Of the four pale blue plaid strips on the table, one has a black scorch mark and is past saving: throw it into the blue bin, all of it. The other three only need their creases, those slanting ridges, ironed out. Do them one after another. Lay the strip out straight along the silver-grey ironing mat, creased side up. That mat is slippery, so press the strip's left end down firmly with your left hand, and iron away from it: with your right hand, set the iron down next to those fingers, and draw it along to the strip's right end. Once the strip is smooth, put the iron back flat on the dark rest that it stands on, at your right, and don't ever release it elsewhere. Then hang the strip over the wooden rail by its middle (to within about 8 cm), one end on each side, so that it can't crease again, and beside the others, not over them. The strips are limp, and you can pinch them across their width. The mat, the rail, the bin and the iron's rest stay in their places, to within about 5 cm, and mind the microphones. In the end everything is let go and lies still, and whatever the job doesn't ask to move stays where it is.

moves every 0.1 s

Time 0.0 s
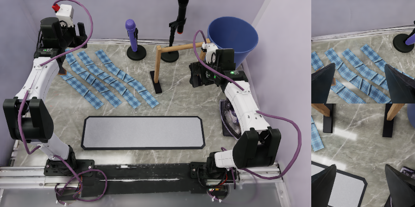C561 R556698394472569567593503536087 L424673434510529595599501489088

R495502500500499500478 L499503495498499499460
R489505500500499500478 L497505490497498499460
R476511499501497500484 L494512479493495498460
R466516500501496500500 L492516468490492497460
R460517502503497501500 L489515460488490495460
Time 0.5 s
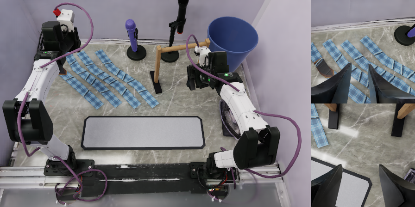C561 R548703392469571563591503541065 L423679430508537592600500491019

R459515506505498501500 L487512456488488495470
R459514508505499502500 L486514456488488494492
R458513510506499502500 L486519456487487494500
R458512511506500502500 L486523456485487494500
R457511511506500502500 L486524456485487494500
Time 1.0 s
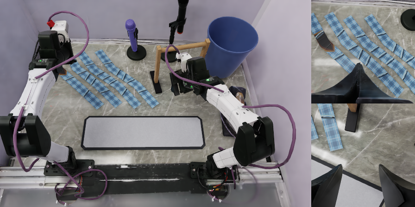C561 R531711391464571561588503548065 L418685415500551586600494504000

R457510511506500502500 L486524455485487495500
R457510511506500502500 L486524454485486495500
R456510510506499503500 L486523454485486495500
R456509510506499503500 L487523454485486495500
R455507510506499503500 L486524454485487494500
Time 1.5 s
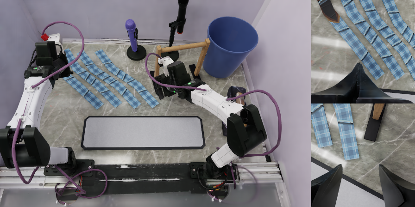C561 R515718390461570559585502553065 L413694401492565576598491518000

R454505511507499503500 L487525453484487494500
R452501512507499504500 L488525453484487495500
R449495515508499505500 L489525453484487495500
R447490518509499506500 L489525453484487495500
R445489519509499506500 L488525453484487495500
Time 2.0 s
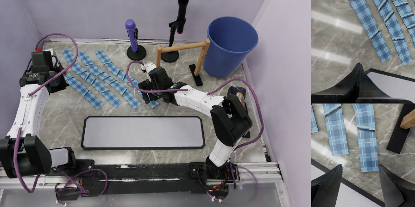C561 R499726390458571557581500559065 L408703386487578561594490533000

R446490517509499506500 L488524453484487495500
R446492516508499506500 L490525452484488495500
R447492515508499506500 L491524451484488495500
R446491515508499506500 L491524451484488495500
R445491514507499506500 L492524452484488495500
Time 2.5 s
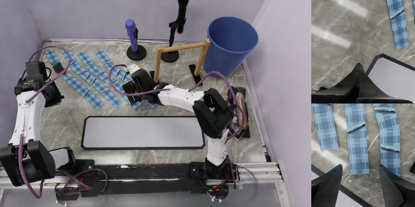C561 R481731391454569556577499564065 L403711371483588545588493547000

R445492513507499506500 L492524452484488495500
R445492512507499506500 L493524452483489494500
R446494512507498505500 L494524451483489494500
R446494512506498505500 L494523452483490494500
R446494511506498505500 L496523451483491494500
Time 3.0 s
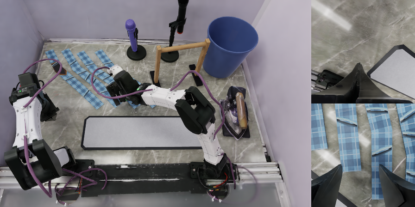C561 R462734393450566555573499568065 L398721355483595526579498561000

R448495510505498505500 L497520456485493495500
R449497508505498504500 L498517460487495495500
R450499507504498503500 L501511472491498497500
R453500506504498502500 L502506482493500498500
R466498504503499501500 L504502489495501499500
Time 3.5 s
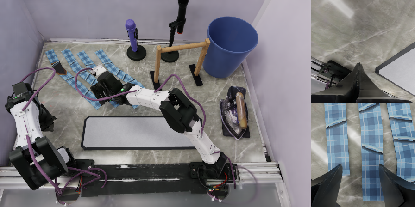C561 R444737395444563554569499572065 L395726346485598515574501567000

R472497503503499501500 L504501491496501499500
R476496504 L504501491496501499500
R475494506503500501500 L503501491496501499500
R476496505503500501500 L503501492496501499500
R483497502 L502501494
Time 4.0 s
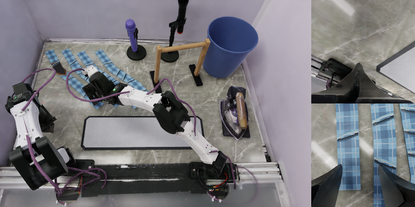C561 R435739396443562554567498574065 L396726344486598513574502567000

R486496501 L501501496
R488495502503500501500 L500501498
R486492504503500502500
R485492504503500502500
R484493503503500502500
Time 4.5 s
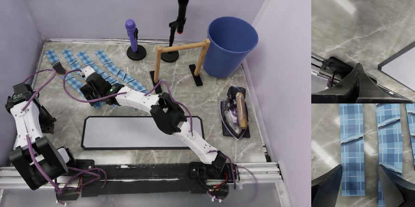C561 R432740396443562553567498574065 L396726343486598511575503567000

R485494502503500501500
R489494501
R492493501
R495492502
R495491503503501501500
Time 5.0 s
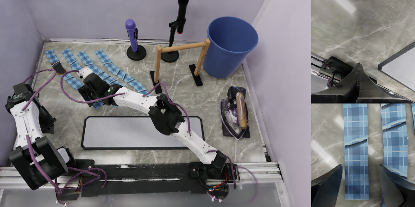C561 R430741395443563552566498575065 L396726343486598511575503566000

R495490503503501502500
R494490503503501502500
R495491503503500502500
R495492502
R497496501
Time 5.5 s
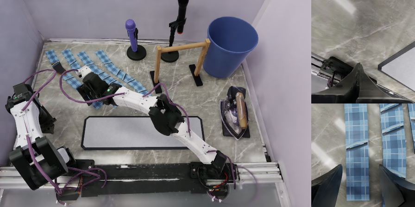C561 R429739396442561554567497574065 L396726343486598511575503566000

R498498501
R499499501
hold
hold
hold
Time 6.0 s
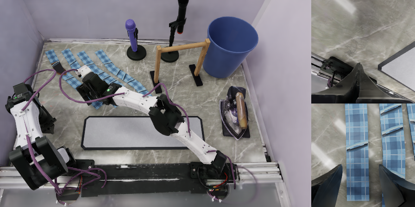C561 R429738396442561554567497575065 L396726343486598511575503566000

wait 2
R501502500
R501503500
R501503499
R501503499
R501505498499499498500
R501508497498497498500
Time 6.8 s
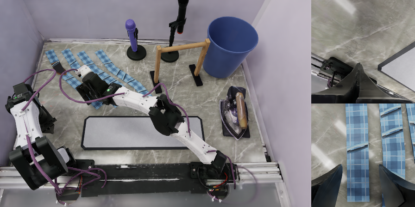C561 R428738396441560555566497575065 L396726344486598511575503566000

R500512495498495497500
R499514495497493497500
R499514494497493497500
R499512495497494498500
R499509495498495499500
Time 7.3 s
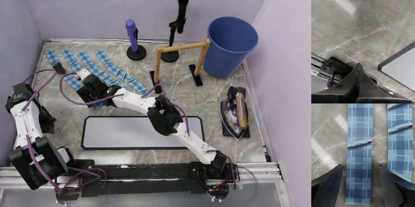C561 R428743395441563551562496578065 L396726344486598511575503566000

R499507497498496500500
R499508498498497500500
R500510498
R500510498
R501508498
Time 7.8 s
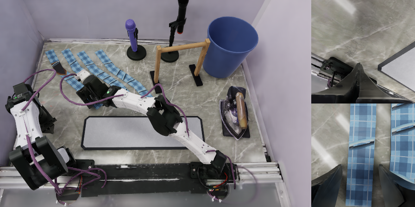C561 R428744394440563549561496579065 L396726344486598511575503566000

R501506498
R501505498
R501505497
R501505497
R501505498
R501505498
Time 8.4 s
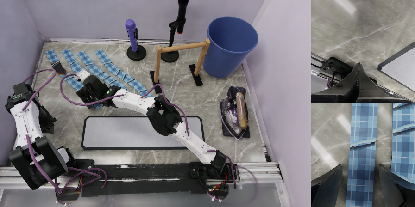C561 R427744394439562549560497580065 L396726344486598511575503566000

R502505498
R502505499
R503504499
R503504499
R503504499
R503504499
R503504499
R503504499
R503504499
R503504499
R503504499
R503504499
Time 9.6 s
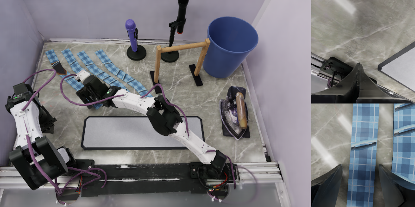C561 R427744394438562548560497580065 L396726344486598511575503566000

R503504499499501499462
R503504499499501499462
R503504499499501499472
R503504499499501498484
R503504498499500498484
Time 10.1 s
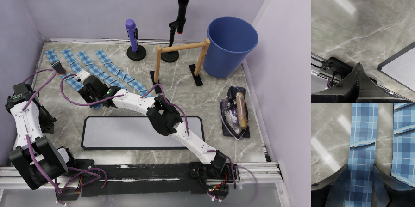C561 R427744394438562548560497580045 L396726344486598511575503566000

R503504498499500498484
R503504499
R503504498
R503504498
R503504498
R503503499
R503503499
R503503499
R502503499
R502503499
R502502499
R502493499500500501490
R502483499502500502490
R503460498504499506490
R503437497507498510490
R503414498510498514490
R495415503511498516490
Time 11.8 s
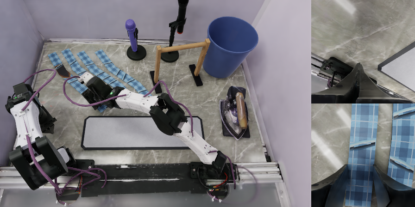C561 R434743389441566546559497581045 L396726344486598511575503566000

R485416509513499518490
R478422514513499519490
R479431514512499518490
R482411511515498521490
R482411512515499521490
